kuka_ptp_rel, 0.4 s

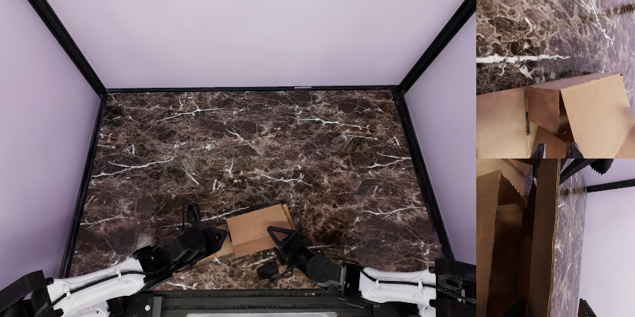R joints 78 97 27 49 26 -69, 180 -31 101, 65 69 -33, 37 10 92, 42. L joints -59 80 25 13 -3 -79, 186 110 68, 43 -61 -66, 19 -65 73, 15. Camera 40 58 908, 42 0 -91, -1 -100 -1

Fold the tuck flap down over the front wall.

L: PTP_REL {A1 0.47, A2 3.65, A3 0.34, A4 3.64, A5 0.59, A6 0.80}
L: GRIP(14.8)
